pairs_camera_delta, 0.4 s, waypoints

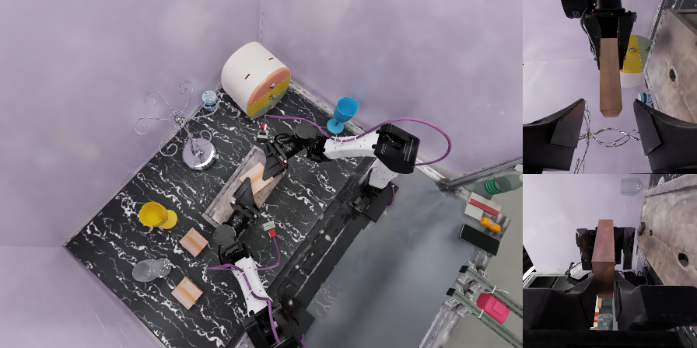R 10 9 851, -83 53 -16, 0 28 96, 21. L -40 35 840, 54 -81 24, -1 28 96, 70. Camera 1056, 1 -28 -96

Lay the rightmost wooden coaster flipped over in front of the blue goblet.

R: grip=-21 | L: grip=-54
